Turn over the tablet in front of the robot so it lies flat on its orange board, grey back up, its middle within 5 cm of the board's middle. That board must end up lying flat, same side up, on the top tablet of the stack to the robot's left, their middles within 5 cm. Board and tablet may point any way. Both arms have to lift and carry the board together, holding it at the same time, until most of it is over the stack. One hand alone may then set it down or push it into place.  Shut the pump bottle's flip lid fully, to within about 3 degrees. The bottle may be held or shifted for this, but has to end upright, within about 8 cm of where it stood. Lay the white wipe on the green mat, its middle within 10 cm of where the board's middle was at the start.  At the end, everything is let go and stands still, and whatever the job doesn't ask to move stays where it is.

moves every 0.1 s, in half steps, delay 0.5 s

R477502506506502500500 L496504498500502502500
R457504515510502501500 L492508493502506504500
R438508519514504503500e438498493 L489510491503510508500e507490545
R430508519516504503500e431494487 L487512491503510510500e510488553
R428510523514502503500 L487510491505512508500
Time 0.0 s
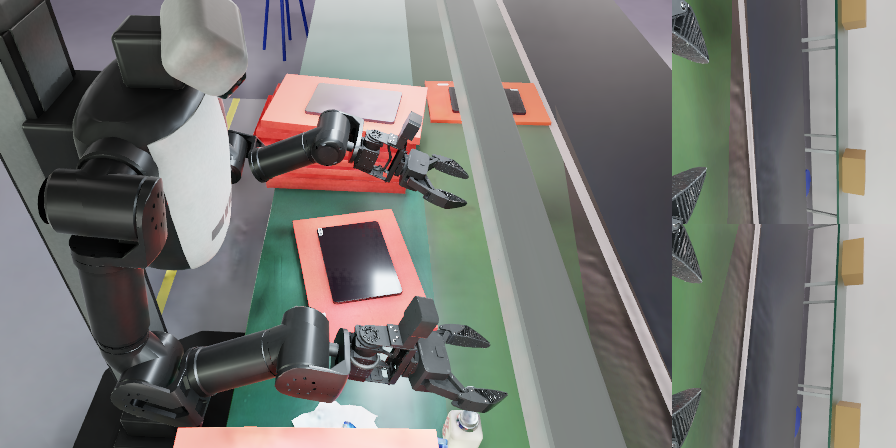C543 R567699377595530507508498400093e419691374 L574699492594529480479500402092e431691514

R451508514510502503500 L491508489502508504500
R451506514510504503500e449488486 L491508491502508506500
R439504515514506501500e435482479 L485514487503512510500e512488533
R428512525516502503500 L485512487503514510500e513486537
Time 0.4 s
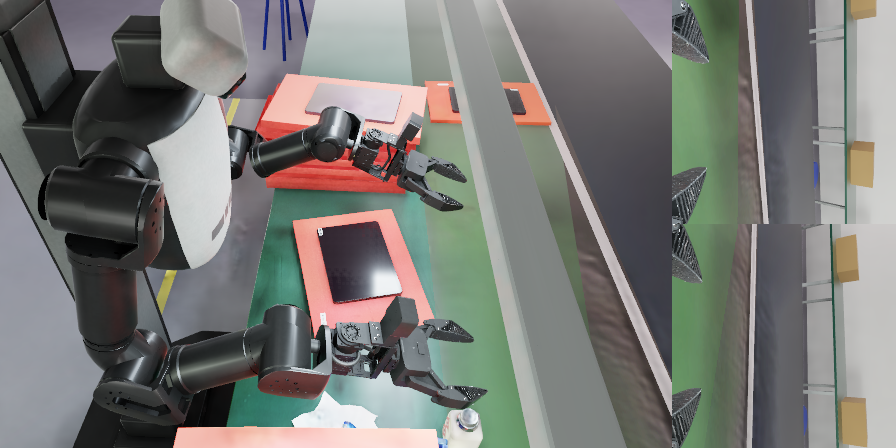C543 R556700380595531507505508400093e411690375 L572701491591534475474500403092e431690518

R450512520510500505500 L490508493504508506500
R451506514510502503500 L491510491504508506500
R438504517514504501500e437470479 L485512485503512508500
R428510523516506503500e426460470 L485512487503514510500
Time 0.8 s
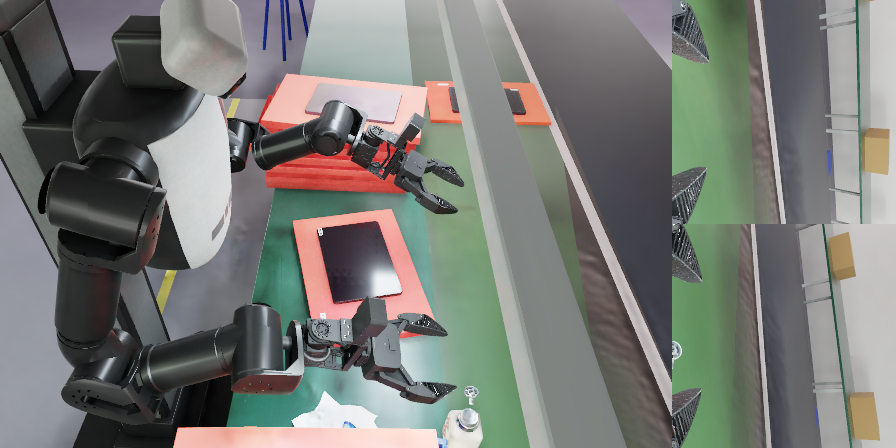C543 R545701383595531507502517401093e399688375 L569704488587540469467499406092e433689523

R448512520510502505500 L491508491502508506500
R450510522512500503500 L491508491502508506500
R440504519514502501500e443460482 L485516487503512510500
R426512524516504505500e436448475 L485516489503512510500
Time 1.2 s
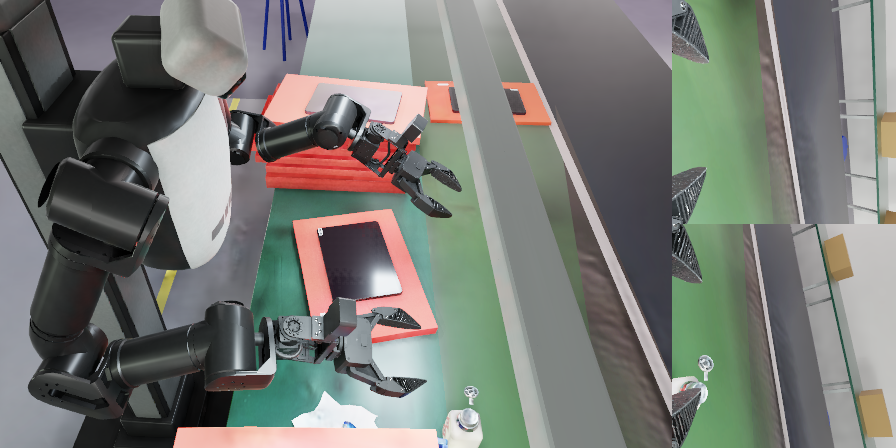C543 R534702386595531507499526403093e387684375 L567706486582545464460500408092e435687528

R448512520510502505500 L491510491502508506500
R448510522512502503500 L489514491503510508500
R438506521516502501500e453452488 L485516489503512510500
R426514526518502505500e449442482 L485514489503512510500
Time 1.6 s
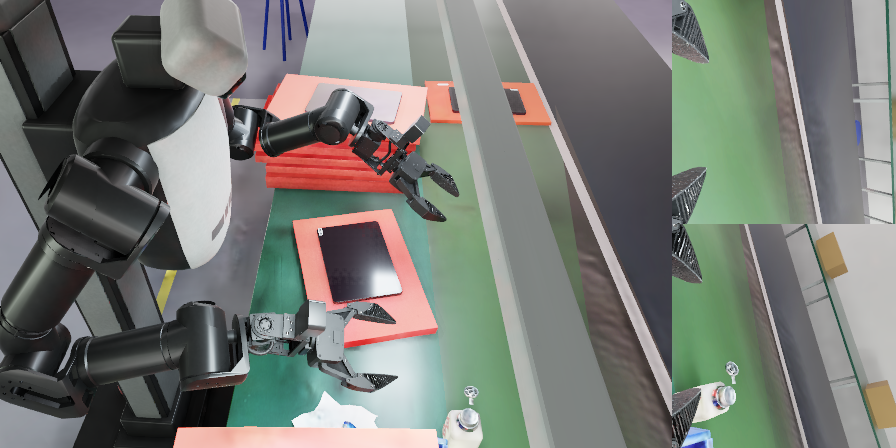C543 R522703390594532508496534406093e376678372 L564708484576551459453498411092e437685530

R448514520510500505500 L489512491501508508500
R450512520512500505500 L489512491503508508500
R440510521516500503500 L485516489503512510500
R428518525520500506500e463442487 L485516487503514510500
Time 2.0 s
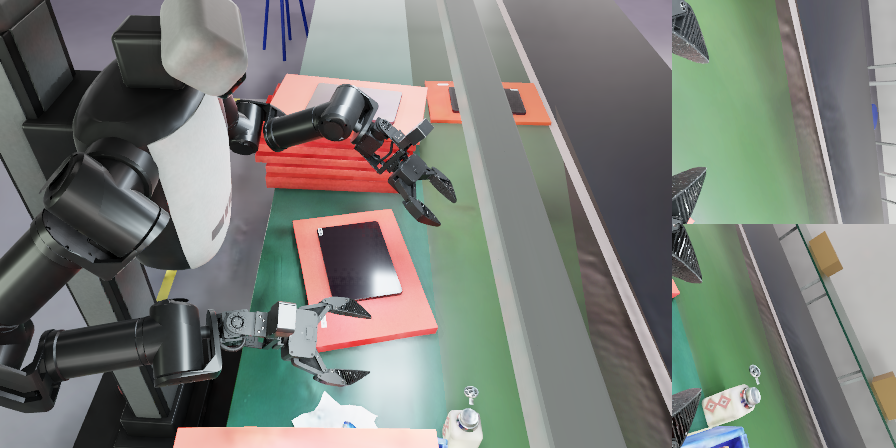C543 R509704394594532509493544411093e365668370 L561711482569556454446496416092e441683534

R453514516512500505500e484464475 L490512493504508506500
R452520518512496505500 L489512491501508508500
R442518522520494504500 L483516487503512510500
R428530523522494506500 L483516489503514510500
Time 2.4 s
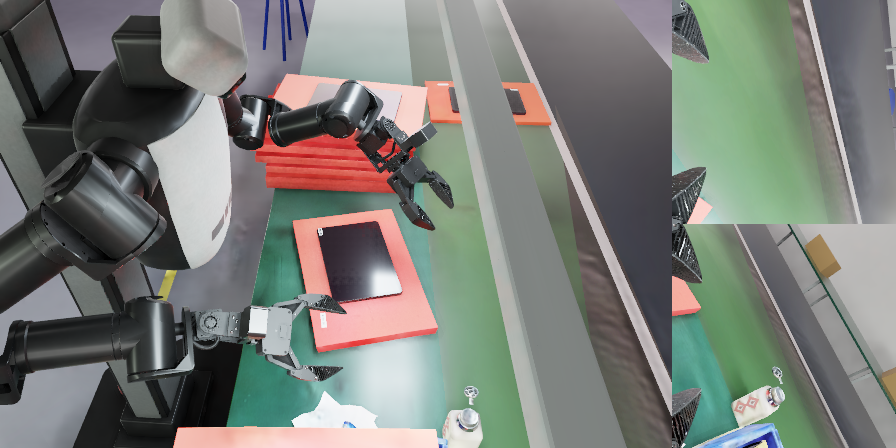C543 R500706397594533512493551414093e359660368 L559713480562561451441494419092e443682536

R430530521522492506500 L483518487503514512500
R430534521521490508500 L483520489505514512500
R436530517520490506500 L483518487505514510500
R437530515522490504500 L481518488503514512500
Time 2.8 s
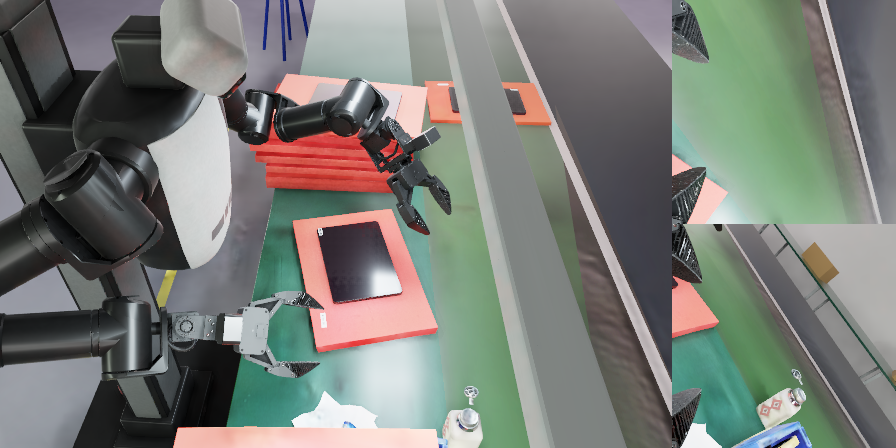C543 R489708401593533517493561421093e354652366 L556716478555565448436492423092e447679538

R435534517524490506500 L481520488503514512500
R437534515522490506500 L485518491505512512500
R439530515522488504500 L483518489505512512500
R436532517522488504500 L483518489503514510500
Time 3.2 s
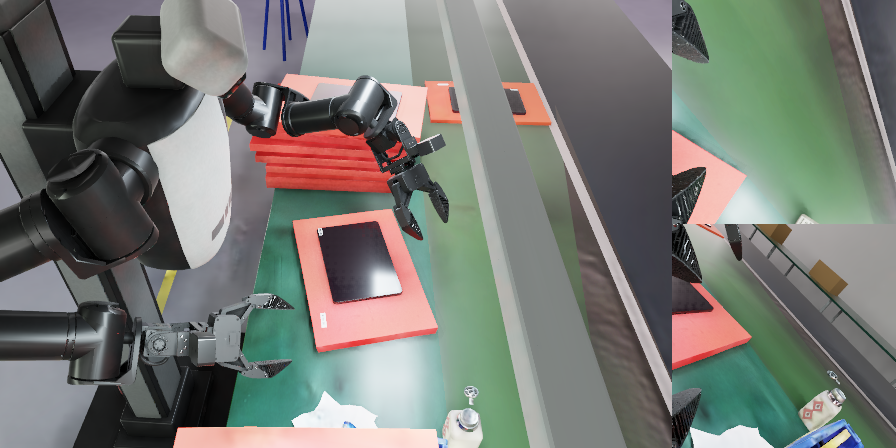C543 R476714405590532529496573431093e351644364 L553719475544570444430489430092e452676540

R439532515520490506500 L483518491503514510500
R436532519522490506500 L485522493505512512500
R434532519524488506500 L485522493505514512500
R438532517522488506500 L484522495505514510500e528476504
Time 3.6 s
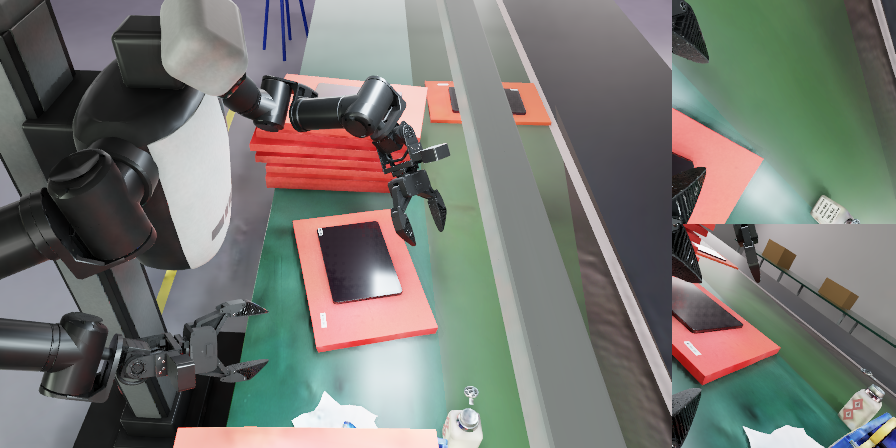C543 R463719409587527541500583445093e350640361 L549723472532575442424483437092e457672541

R442530518522488504500 L488524499505512510500
R438530521524488504500 L486526499505514512500
R440530517522488504500 L486526499505512510500
R447538516522488504488 L488528501505512510500
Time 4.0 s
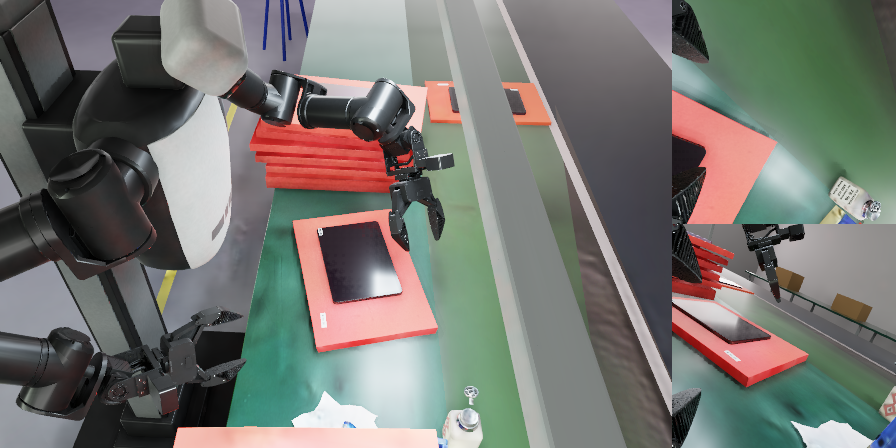C543 R450725413582522552501591459093e352641358 L544727469519578441420477444092e462669541

R451546514524488504488 L488530501503514512500
R457546511522490504490 L490530501503514510500
R471544506516494503464 L492526501503510508500
R486542503512496503468 L492520501504508506500
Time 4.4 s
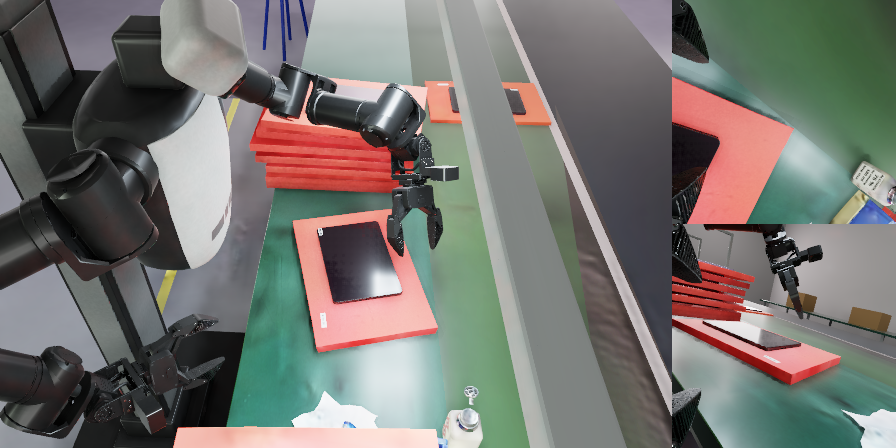C543 R438731416577515562502597475093e354645357 L542731469508581442417473451092e468665540

R492534501508496501474 L494514502504506506500
R494528502506496500489 L496512500502506504500
R494522504506496500500 L498510500
R496518504506496500500 L496508502502502502500
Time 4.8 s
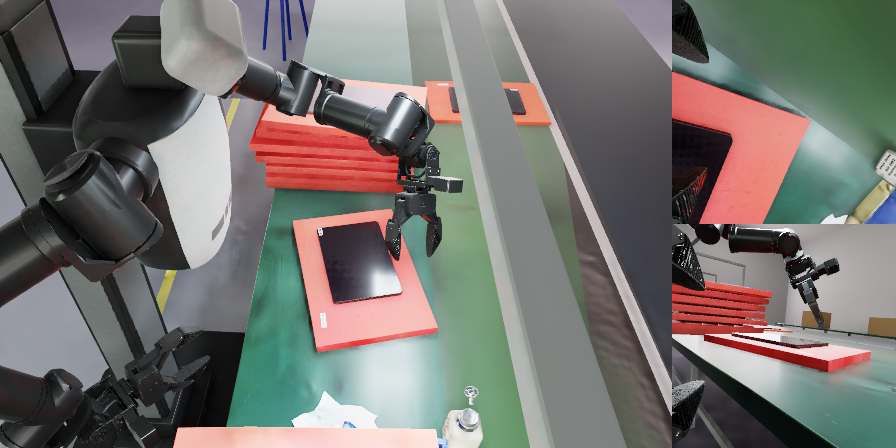C543 R429739419572506569501600490076e359653357 L539737469496582443415467458092e472662538

R496516504 L496508500502502504500
R496514502504498500500 L498508500502504504500
R496514504 L498506500
R496514502504498500500 L498506500
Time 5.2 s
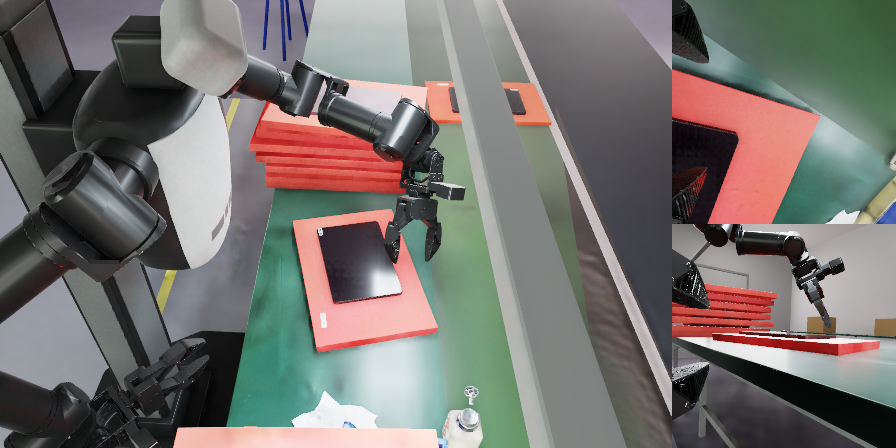C543 R427745419570503571500600496050e362660359 L538739469492583444415465461092e474662536

R496508504 L498504500500502502500
R500504502 L498504500
hold
hold
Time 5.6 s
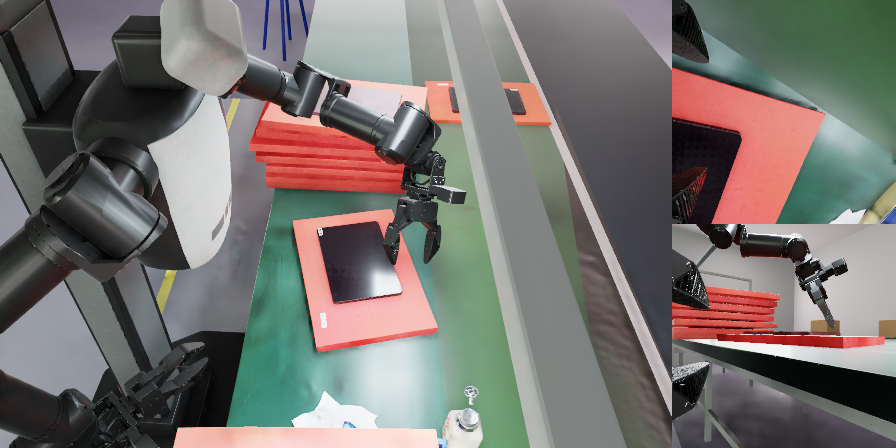C543 R426748419569501572500600498050e365663360 L538740469489583445415464462092e475661535

hold
L500506502
L500512502
L498512502
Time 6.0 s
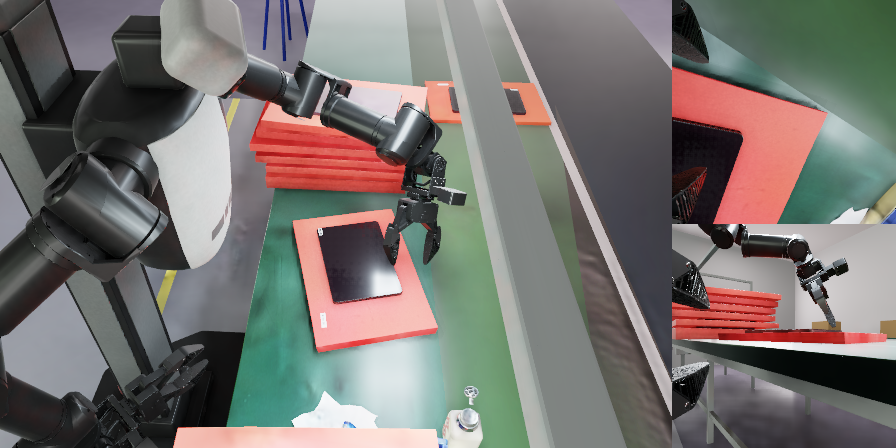C543 R426749419569501572500600499050e366665361 L537741469488583445415463463092e475661535

L496514502
L496516504
L496516504
L496516504
L498516502
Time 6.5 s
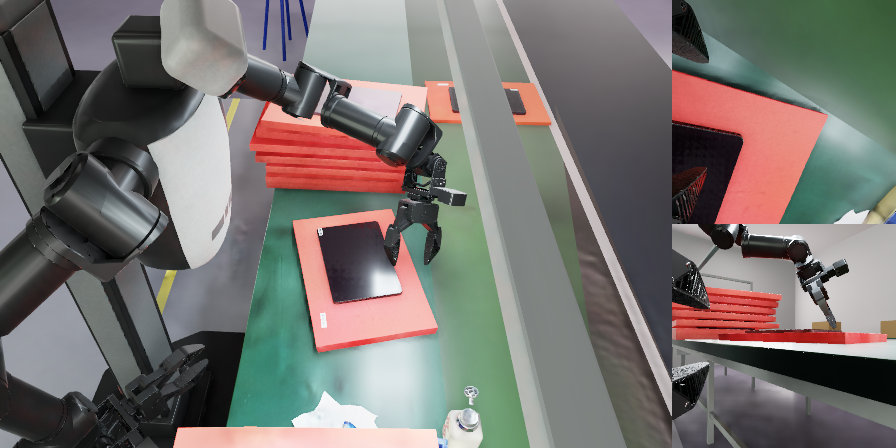C543 R426749419569500573500600500050e366665361 L538742469488583445415463463092e475661534

L498514504
L496514504
L496516504
L496516502
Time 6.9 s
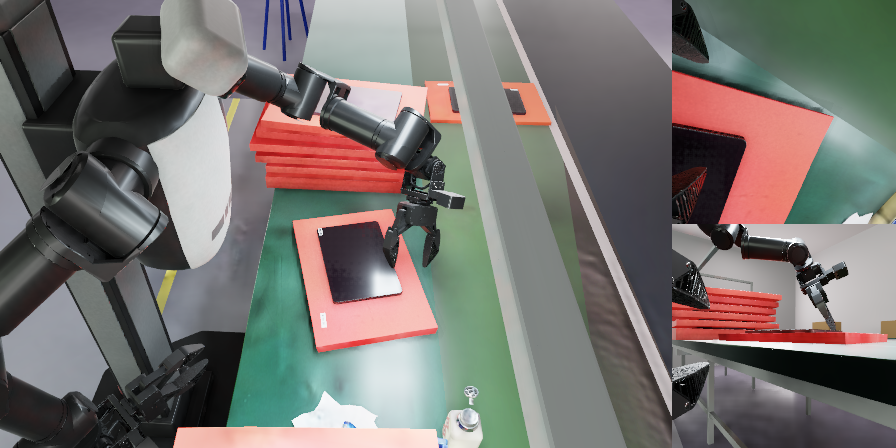C543 R426749419569500573500600500050e366665361 L537744469488583445415463463092e475662534

L498516502
L498516502
L496512504
L496510502
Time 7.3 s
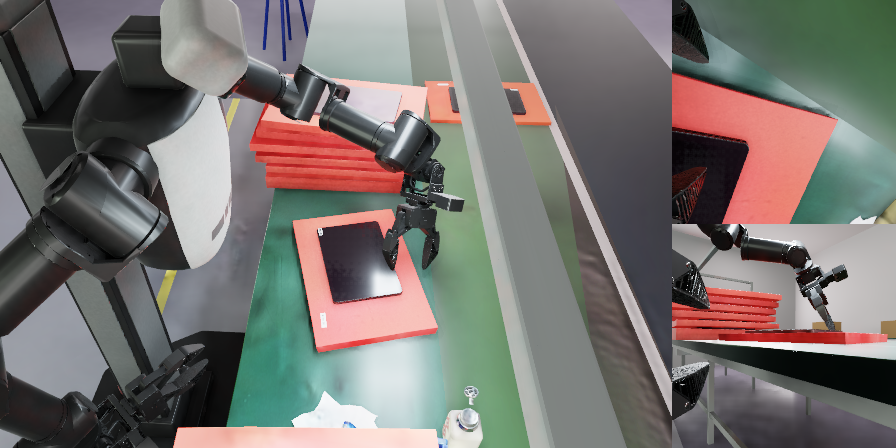C543 R426749419569500573500600500050e366665361 L537747470488583445415463463092e475663533

L498510502
L498512502
L498514500
L498514500
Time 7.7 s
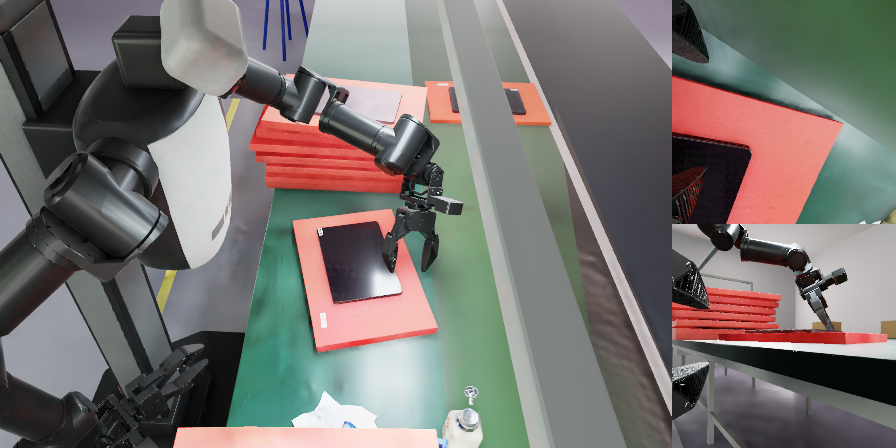C543 R426749419569500573500600500050e366665361 L537749470488583445415463463092e474664533

L498512502
L498512502
L500500500
L500500500500500500500
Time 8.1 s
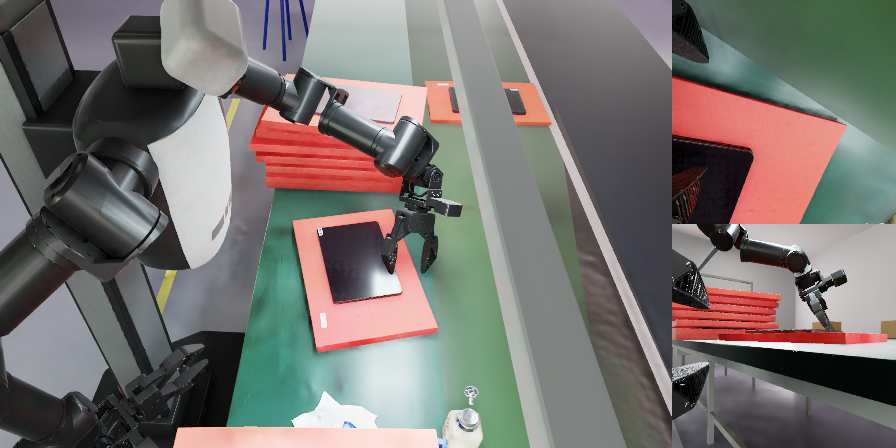C543 R426749419569500573500600500050e366665361 L537751470488583445415463463092e474664532

hold
hold
hold
hold
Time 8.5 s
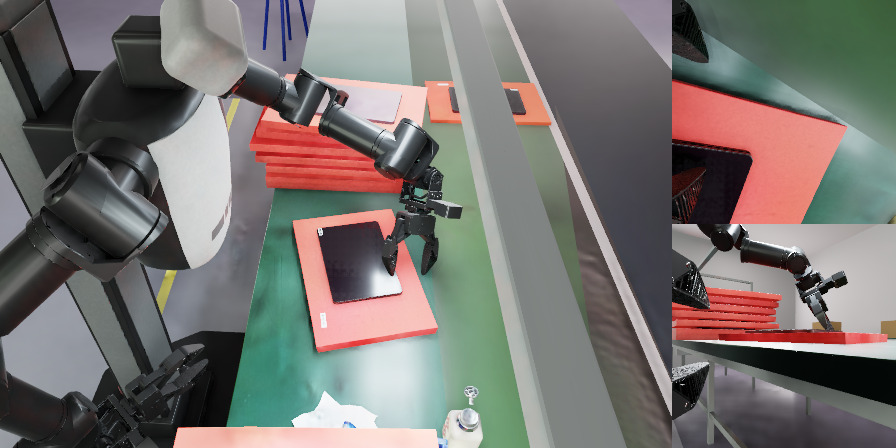C543 R426749419569500573500600500050e366665361 L537751470488582445415463463093e474664532

L494502502
L488500501
L480498502
L474496502502498502500
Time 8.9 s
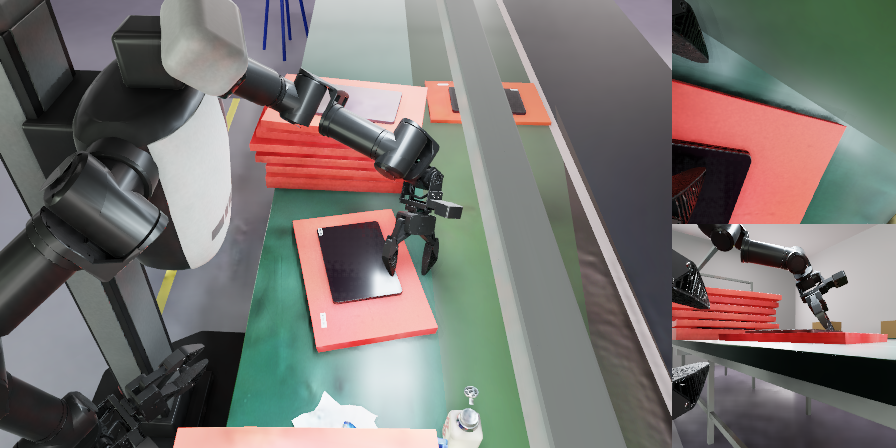C543 R426749419569500573500600500050e366665361 L537751470488582444414463464093e474664532

L476496498
L478494494
L478494494
L477494492
L475496492498502502500
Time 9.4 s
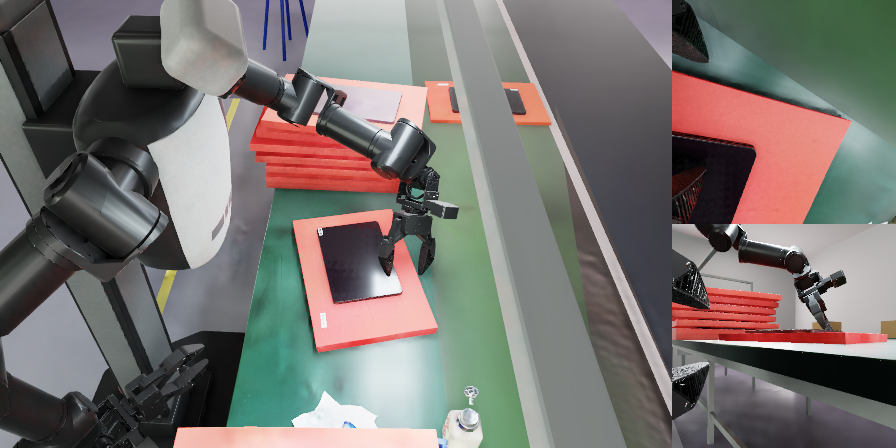C543 R426749419569500573500600500050e366665361 L534751470488583446415463463093e472665534

L473498492
L472498494498504502500
L470498494
L470500494
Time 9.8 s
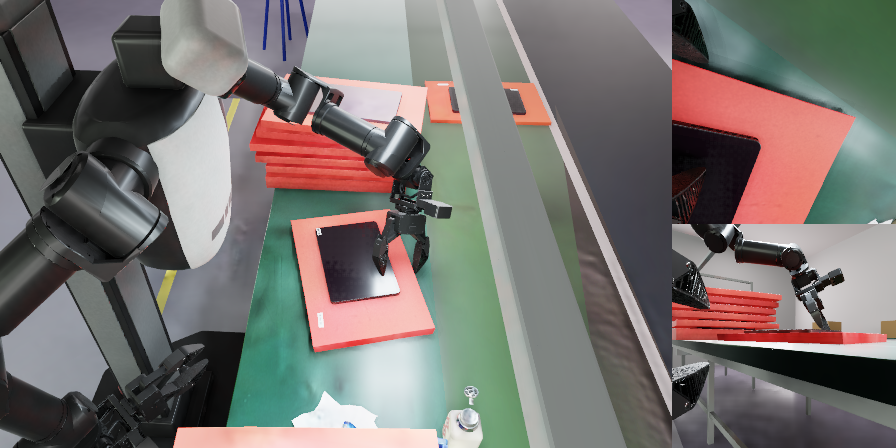C543 R426749419569500573500600500050e366665361 L531750470489584446415465462093e470666536

L470500494500504504500
L468500494
L468500494
L468502494498504504500
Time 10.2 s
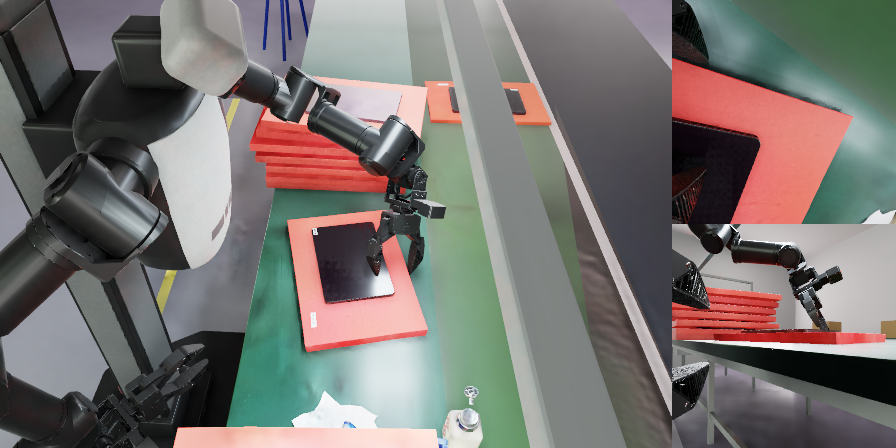C543 R426749419569500573500600500050e366665361 L528750469489583446413465464093e468666538

L468502494
L466502493498504504500
L465500491
L466500493500504504500
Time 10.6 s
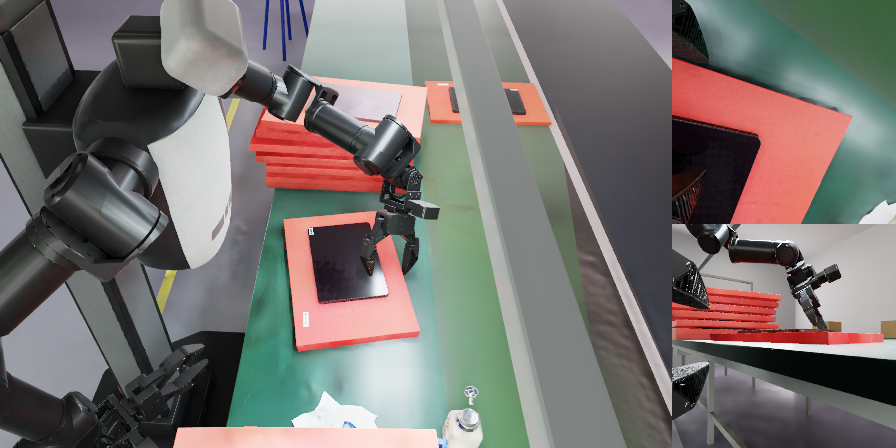C543 R426749419569500573500600500050e366665361 L524750468488584447413465465093e466666540

L466500493
L468502494
L466502493498504504500
L466500493498504504500
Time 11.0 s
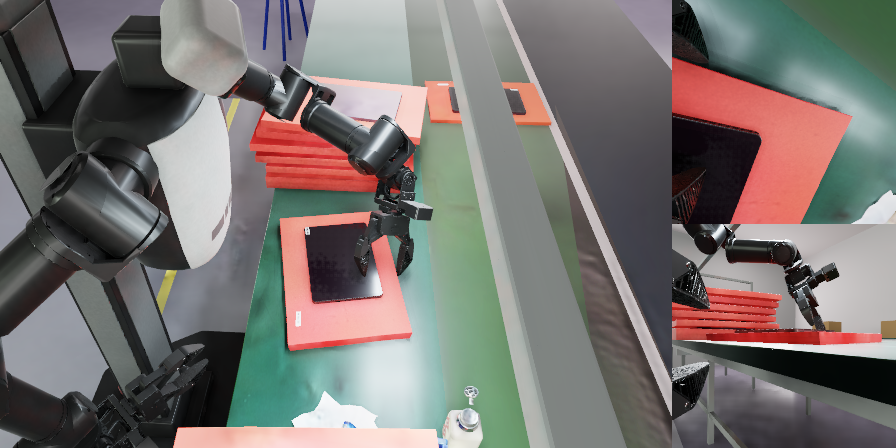C543 R426749419569500573500600500050e366665361 L520750468487583446412465467093e464667542

L466500493
L466500493500504504500
L466500493500504504500
L466500493
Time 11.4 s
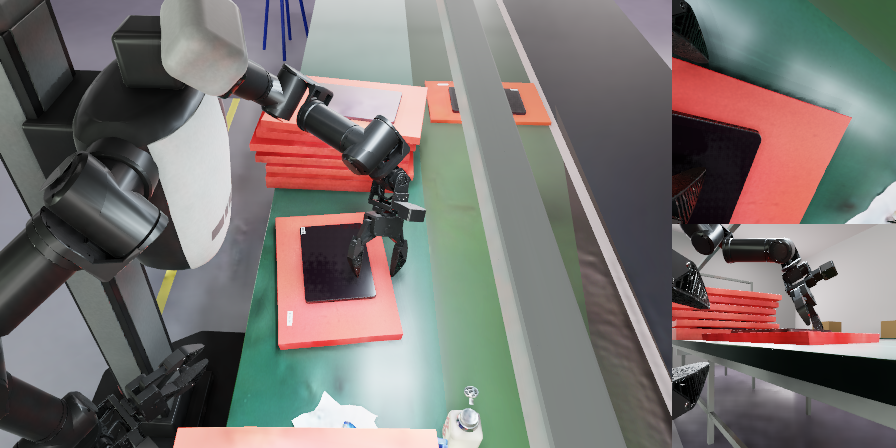C543 R426749419569500573500600500050e366665361 L516749467486584447412465469093e463667543

L466500493498504504500
L466500493498504504500
L466502493
L466500493500504504500
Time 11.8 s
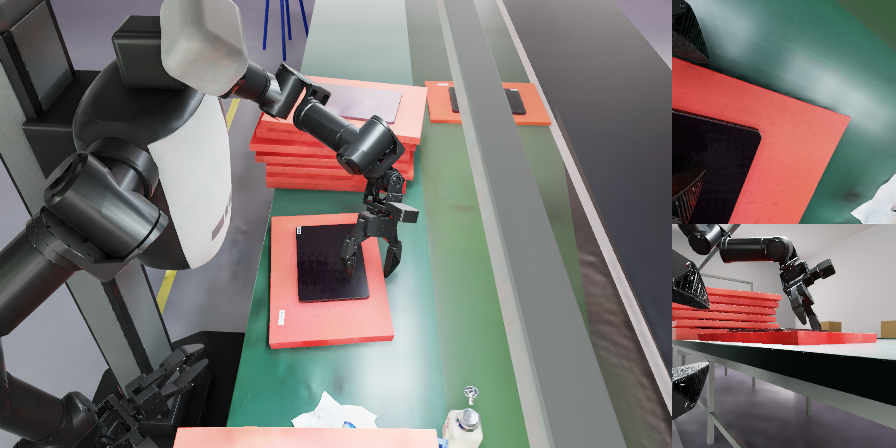C543 R426749419569500573500600500050e366665361 L512749466485584447411465471093e461667544

L466500493500504506500
L466500493500504504500
L462502493500504504500
L460502493498504506500
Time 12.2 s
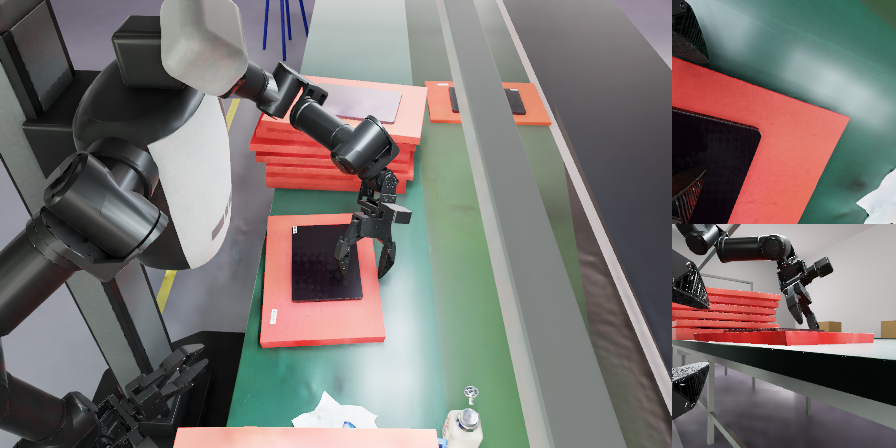C543 R426749419569500573500600500050e366665361 L508749466485584447410466472093e459667546

L462502495498504506500
L462502495500504506500
L460502495500504506500
L462502493500504504500
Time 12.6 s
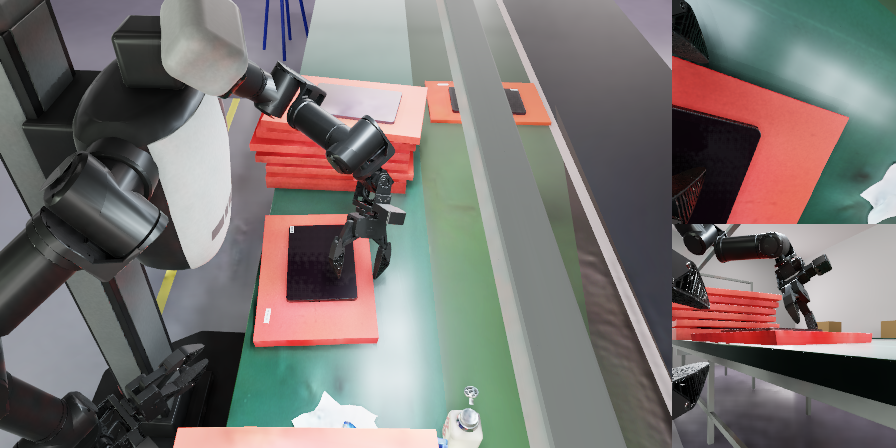C543 R426749419569500573500600500050e366665361 L504749465484584448410466474093e458667547

L462502495
L462502493500504506500
L462502495500504506500
L462502495500504504500
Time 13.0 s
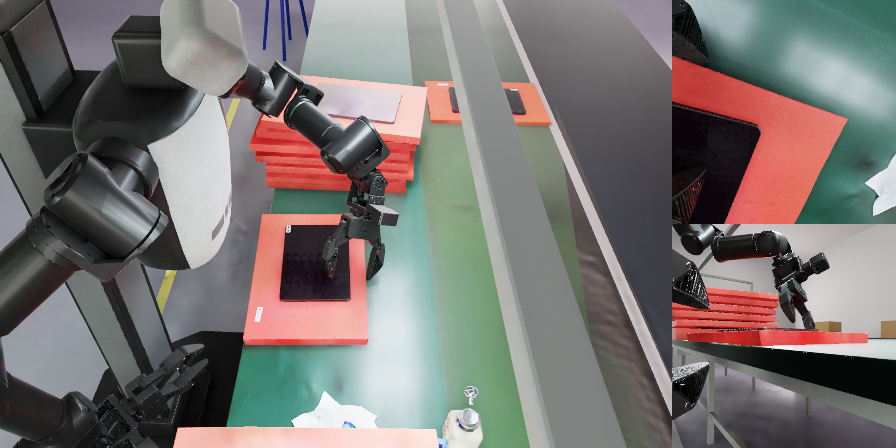C543 R426749419569500573500600500050e366665361 L501748464482583448409466476093e456667548

L460502493500504504500
L462502495500504506500
L462500495498504506500
L468496496500504506500
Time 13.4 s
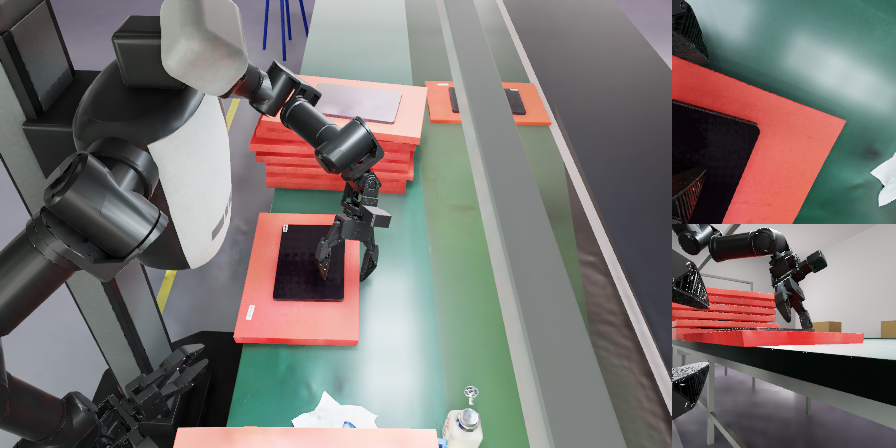C543 R426749419569500573500600500050e366665361 L497748464482584448409466477093e455668548

L476492496
R504502504 L490470499498502502500
R505502508 L502456500494502500500
R505500508 L510462501
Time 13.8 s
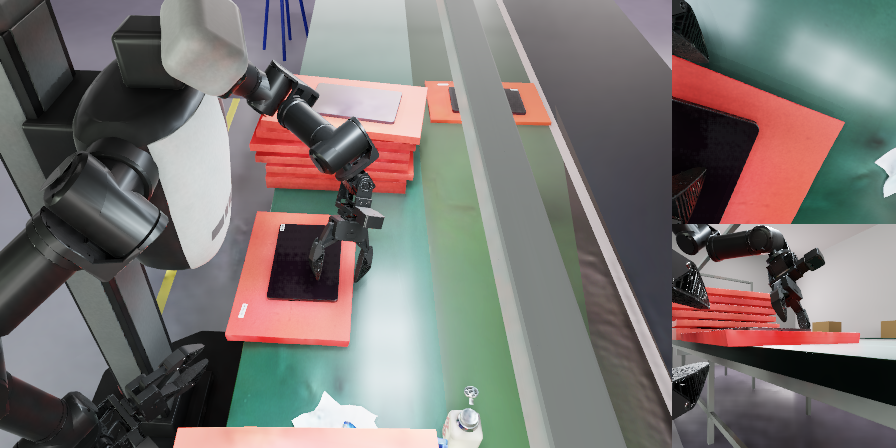C543 R426749419569500573500600500050e366665361 L493748463481584449408466479093e454667549

R509500513 L503480514491502489500
R513500517 L490490519483504483500
R515500519 L482500527487504485500
R511500515 L484502523489504489500
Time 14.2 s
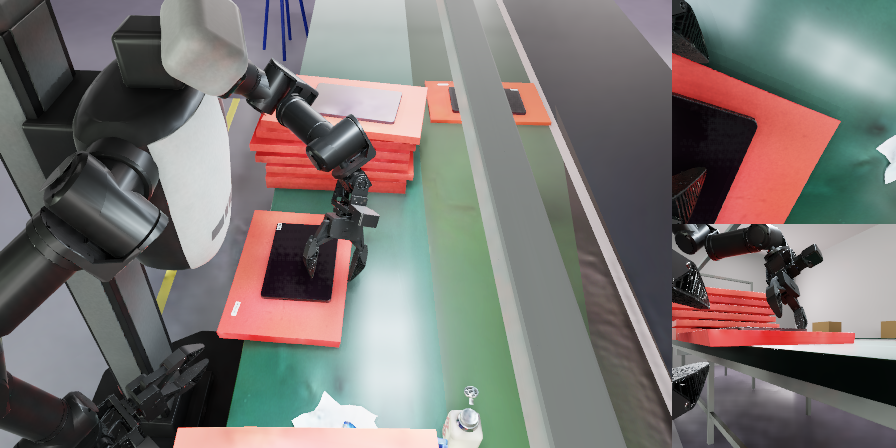C543 R426749420569500573500600500050e366665361 L490744463478583448409464481093e452666552

R509500511 L489500517491502491500
R507500511 L491504517493502491500
R507500511 L491502513493502491500
R507498511 L493502515493502491500
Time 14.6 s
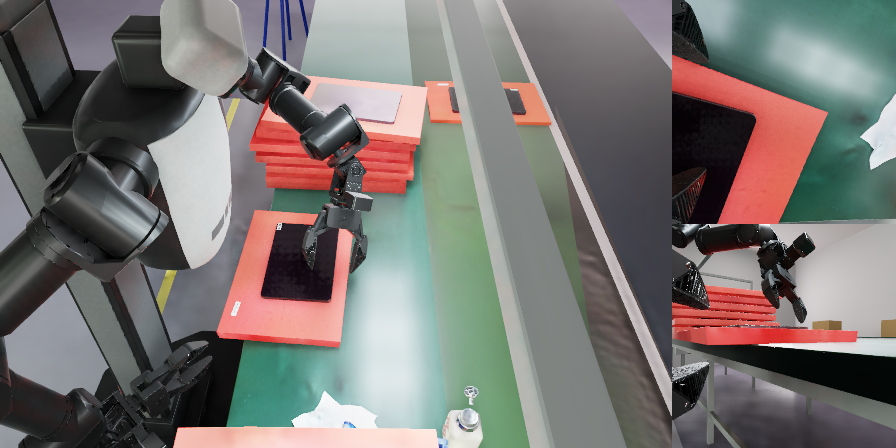C543 R428750422569501573499600500050e366666362 L490741466485579441405472486093e447662558

R509498511 L493502517493502491500
R506498506 L497504514
R504498502 L499502508
hold
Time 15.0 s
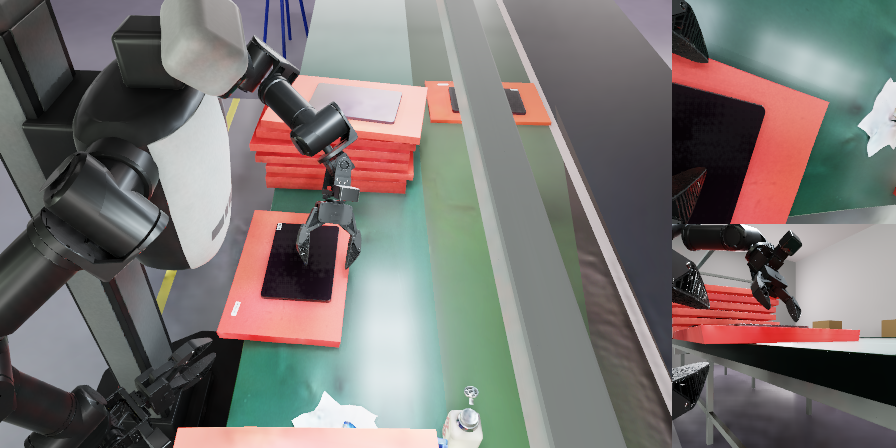C543 R429750424569501573499600500050e366667363 L487741468489576436403477490093e441657563

hold
hold
hold
hold
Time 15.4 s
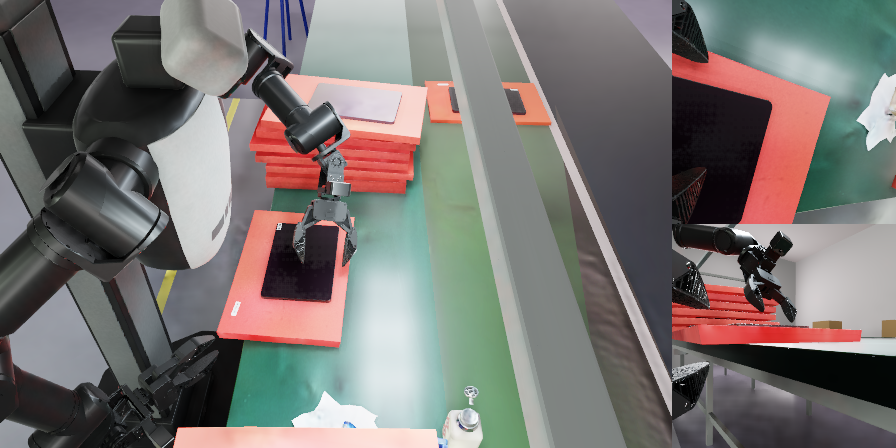C543 R430750425569500573500600500050e367667363 L487742470491574434402481492093e438655566

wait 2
R503500508 L498502502
R507500517 L496504504500504500500
R512498531500504500500 L491508507500508500500
R515498539 L487512511500510500500
R517498539502504500500 L491514507500506502500
R517498533 L496514504
R520498528 L500514500
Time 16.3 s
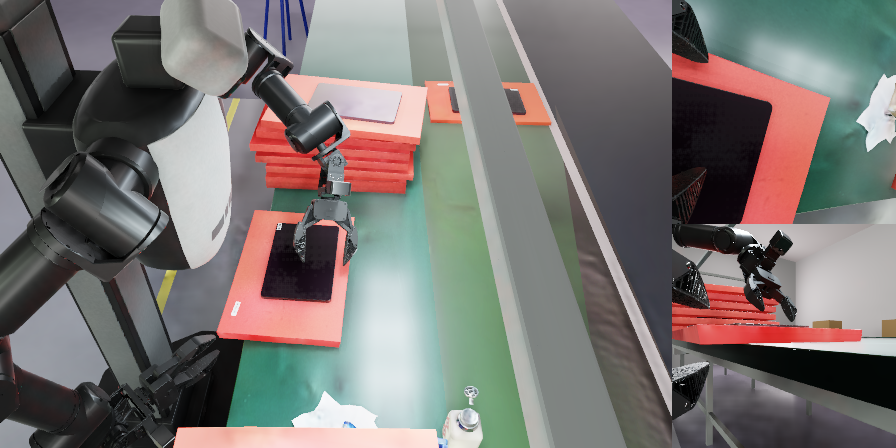C543 R431750427569501573499600500050e366668364 L486742470491574433402481493093e438654566

R520498524 L498514500
R522498522 L498514500
R520498522 L498512498
R511498513500502498460 L498510498
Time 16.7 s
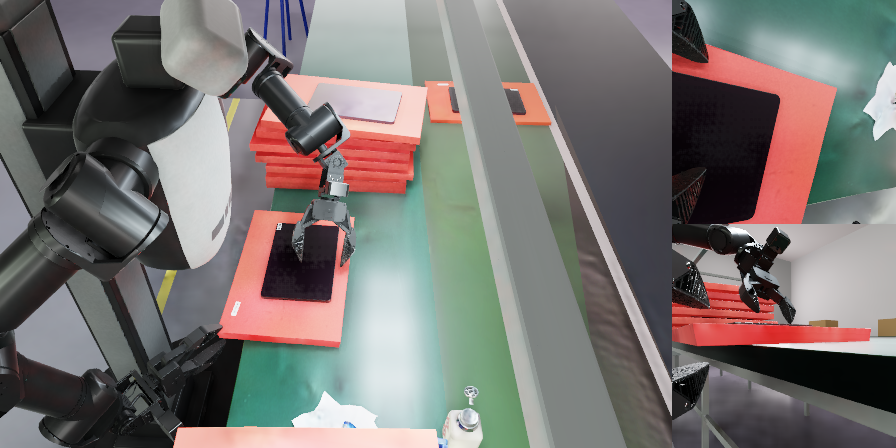C543 R434750434571501571499600500050e366669368 L485744472487574434402481497093e438655566

R504500504500502500460 L498508498
R500500500500500500460e507502486 L498508500
R498500500500500500476e507502485 L498508500
R498500500500500500479 L492506499
